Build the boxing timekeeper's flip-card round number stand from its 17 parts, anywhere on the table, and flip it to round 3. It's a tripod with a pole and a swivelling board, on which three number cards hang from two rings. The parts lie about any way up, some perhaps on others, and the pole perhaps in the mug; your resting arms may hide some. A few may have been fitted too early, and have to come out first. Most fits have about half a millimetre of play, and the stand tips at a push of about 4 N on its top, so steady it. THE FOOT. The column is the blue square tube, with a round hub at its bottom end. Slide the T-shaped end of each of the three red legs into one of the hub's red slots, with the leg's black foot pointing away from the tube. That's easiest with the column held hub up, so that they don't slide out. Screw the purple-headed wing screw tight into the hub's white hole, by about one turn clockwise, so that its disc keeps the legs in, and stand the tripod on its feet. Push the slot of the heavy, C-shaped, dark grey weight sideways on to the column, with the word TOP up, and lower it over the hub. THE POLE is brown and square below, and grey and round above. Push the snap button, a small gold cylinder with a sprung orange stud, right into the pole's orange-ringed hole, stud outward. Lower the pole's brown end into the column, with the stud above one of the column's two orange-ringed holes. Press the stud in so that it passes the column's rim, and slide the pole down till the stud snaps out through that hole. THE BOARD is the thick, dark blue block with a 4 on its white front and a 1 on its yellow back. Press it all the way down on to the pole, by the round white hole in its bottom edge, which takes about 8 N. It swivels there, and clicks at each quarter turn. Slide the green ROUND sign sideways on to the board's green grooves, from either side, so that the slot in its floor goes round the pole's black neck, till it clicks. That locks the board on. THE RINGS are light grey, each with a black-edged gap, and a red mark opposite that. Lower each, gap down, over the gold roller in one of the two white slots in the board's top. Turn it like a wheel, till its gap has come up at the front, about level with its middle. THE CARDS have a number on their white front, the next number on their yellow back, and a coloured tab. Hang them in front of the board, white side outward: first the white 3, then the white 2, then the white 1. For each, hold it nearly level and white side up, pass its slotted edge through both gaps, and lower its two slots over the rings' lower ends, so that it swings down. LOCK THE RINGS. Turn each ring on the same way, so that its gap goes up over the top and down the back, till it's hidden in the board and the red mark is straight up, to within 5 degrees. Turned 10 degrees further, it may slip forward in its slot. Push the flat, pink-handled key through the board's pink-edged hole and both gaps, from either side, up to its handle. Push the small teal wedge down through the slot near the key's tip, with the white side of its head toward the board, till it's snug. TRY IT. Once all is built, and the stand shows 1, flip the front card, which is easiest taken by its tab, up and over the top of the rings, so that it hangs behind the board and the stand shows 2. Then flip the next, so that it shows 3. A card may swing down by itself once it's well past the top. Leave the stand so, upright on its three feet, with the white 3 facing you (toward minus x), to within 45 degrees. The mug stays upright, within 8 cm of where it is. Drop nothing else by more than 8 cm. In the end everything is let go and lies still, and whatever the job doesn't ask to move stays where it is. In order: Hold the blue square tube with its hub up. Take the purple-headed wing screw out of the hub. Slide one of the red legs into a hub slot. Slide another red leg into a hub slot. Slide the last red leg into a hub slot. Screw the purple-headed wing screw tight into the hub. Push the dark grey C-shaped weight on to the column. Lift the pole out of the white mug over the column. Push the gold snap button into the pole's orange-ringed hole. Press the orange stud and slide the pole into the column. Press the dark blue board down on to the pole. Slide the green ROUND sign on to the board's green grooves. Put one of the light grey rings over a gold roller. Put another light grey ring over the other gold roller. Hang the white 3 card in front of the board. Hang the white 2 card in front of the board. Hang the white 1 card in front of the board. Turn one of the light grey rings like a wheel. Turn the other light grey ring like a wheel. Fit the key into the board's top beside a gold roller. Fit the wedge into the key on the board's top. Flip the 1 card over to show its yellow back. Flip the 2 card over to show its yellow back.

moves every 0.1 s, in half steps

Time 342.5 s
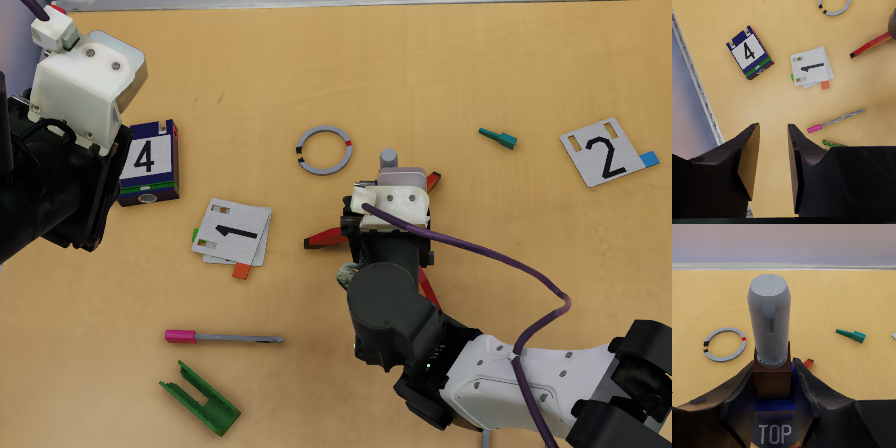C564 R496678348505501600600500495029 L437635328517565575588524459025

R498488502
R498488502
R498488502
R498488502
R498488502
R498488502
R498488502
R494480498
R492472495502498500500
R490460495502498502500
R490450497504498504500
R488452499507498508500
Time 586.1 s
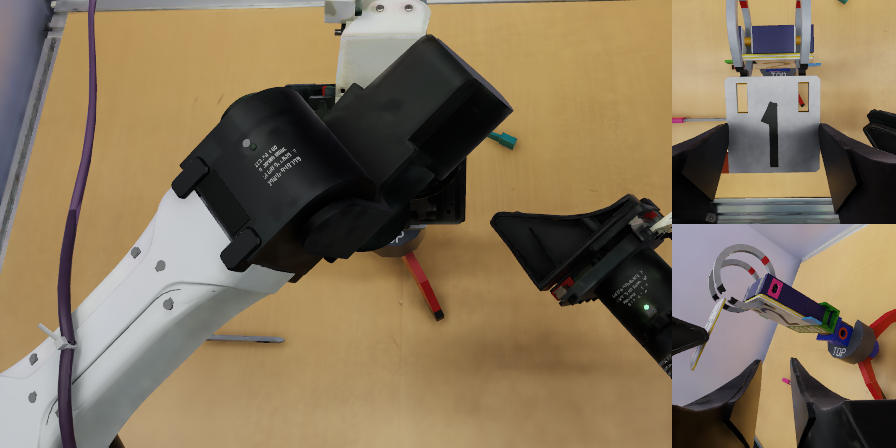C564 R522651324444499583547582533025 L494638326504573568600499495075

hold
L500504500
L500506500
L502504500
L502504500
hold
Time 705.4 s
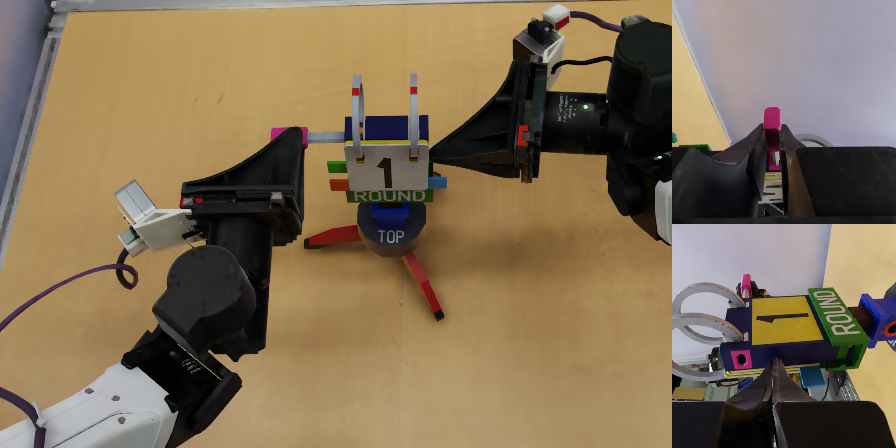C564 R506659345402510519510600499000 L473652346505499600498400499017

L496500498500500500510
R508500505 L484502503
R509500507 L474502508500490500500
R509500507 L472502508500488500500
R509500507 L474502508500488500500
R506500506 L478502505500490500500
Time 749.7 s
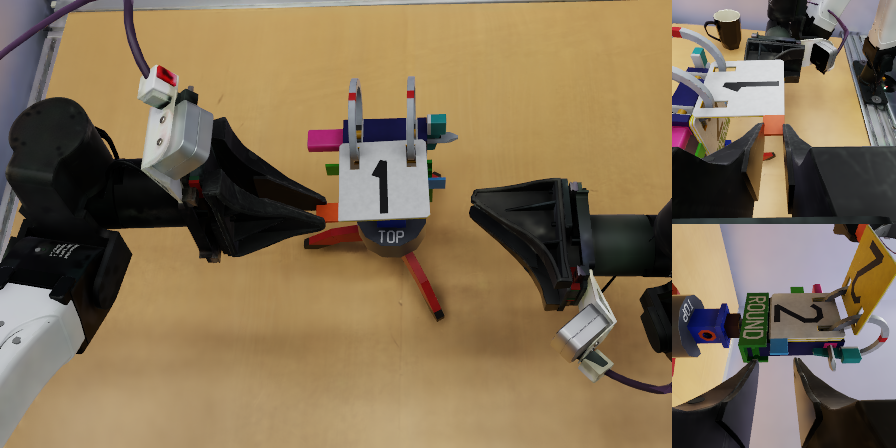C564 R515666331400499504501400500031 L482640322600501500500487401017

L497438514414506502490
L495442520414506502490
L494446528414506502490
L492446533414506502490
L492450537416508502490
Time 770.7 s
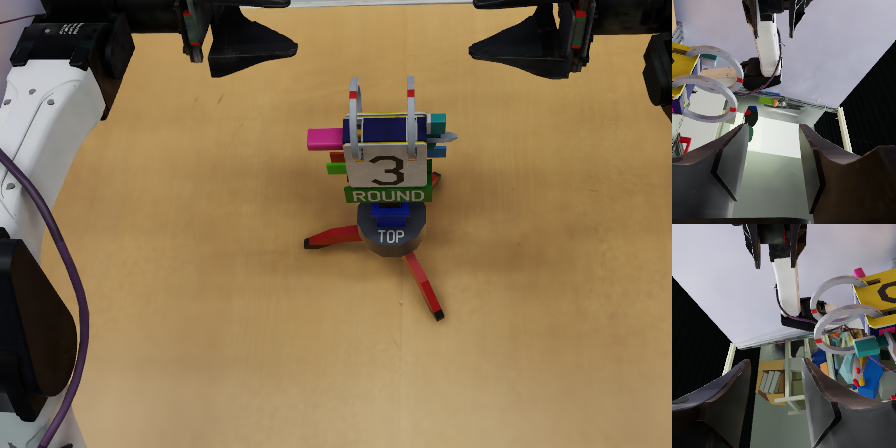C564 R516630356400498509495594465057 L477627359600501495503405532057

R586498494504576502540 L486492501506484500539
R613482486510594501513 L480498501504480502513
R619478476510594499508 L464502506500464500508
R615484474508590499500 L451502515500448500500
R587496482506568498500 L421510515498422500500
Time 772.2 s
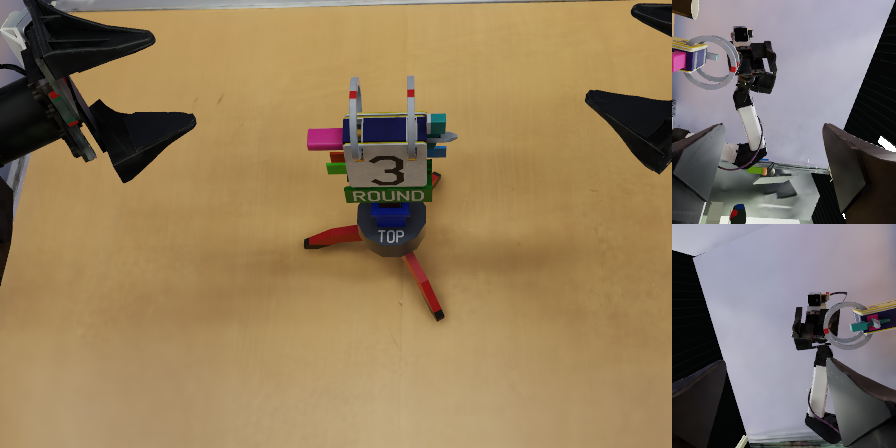C564 R542627346427497569475594478083 L453624344589501546487405527083

R500510506 L472526556492462499500
R500508504 L474522554494464498500
L475514548496468500500
L481506541498472500500
L484502535500478500500
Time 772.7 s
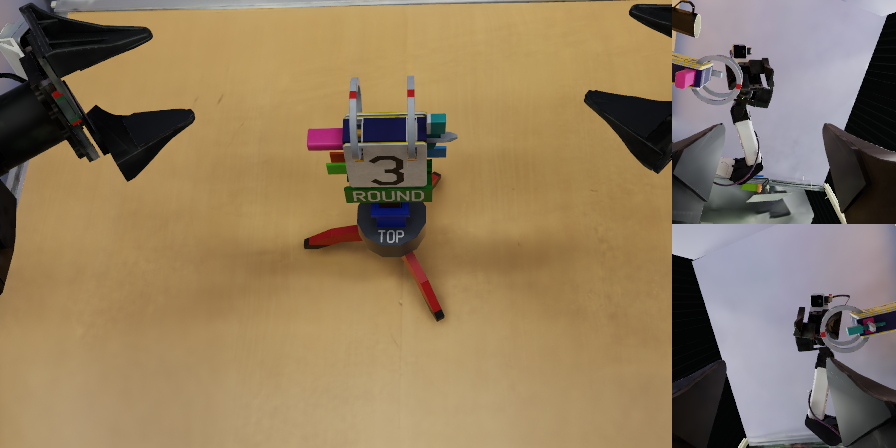C564 R542628347428498569475594477083 L451627348584502554484406528083

L488502529500482500500
L491502521500486500500
L493504515500492500500
L497504508
L498502504
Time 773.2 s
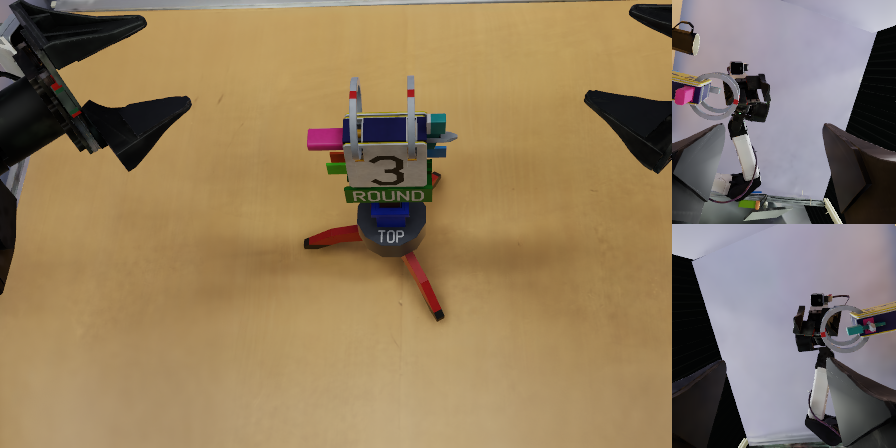C564 R542628347428498569475594477083 L449627351580502560482405527083

hold
hold
hold
hold
hold
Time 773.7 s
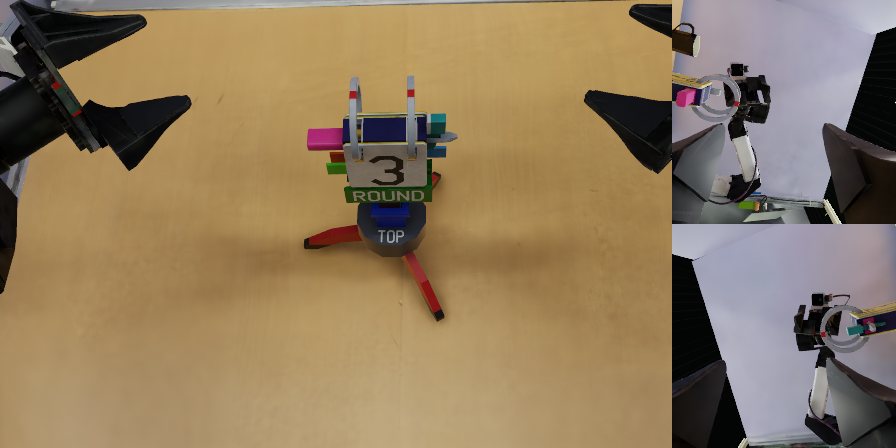C564 R542628347428498569475594477083 L449627351580502560482406527083

hold
hold
hold
hold
hold
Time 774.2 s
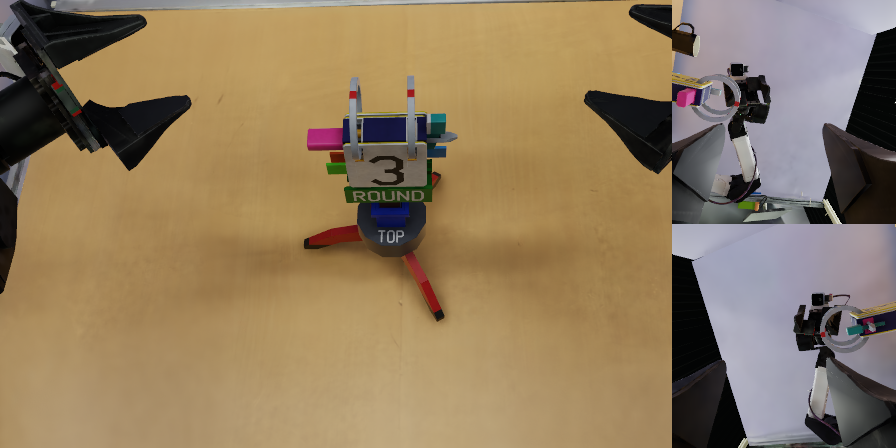C564 R542628347428498569475594477083 L449627351580502560482406527083

hold
hold
hold
hold
hold
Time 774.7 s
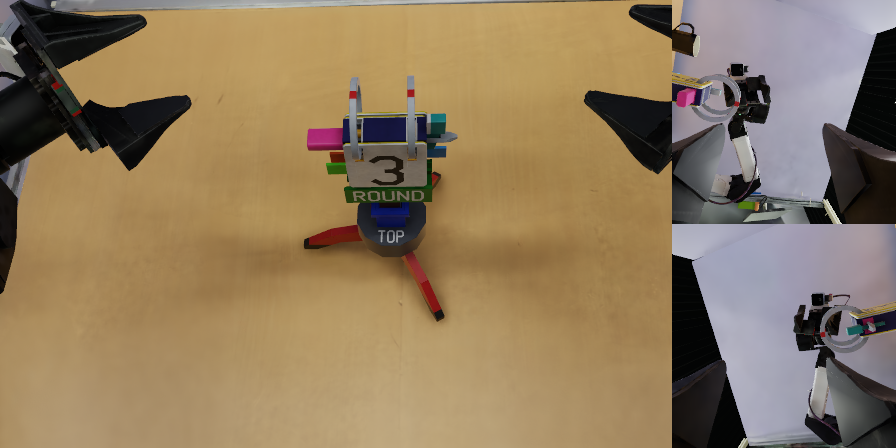C564 R542628347428498569475594477083 L449627351580502560482406527083

hold
hold
hold
hold
hold
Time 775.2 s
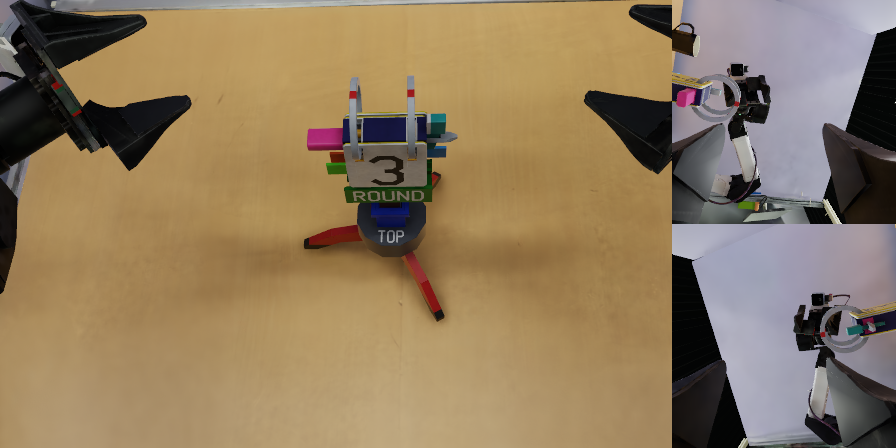C564 R542628347428498569475594477083 L449627351580502560482406527083

done
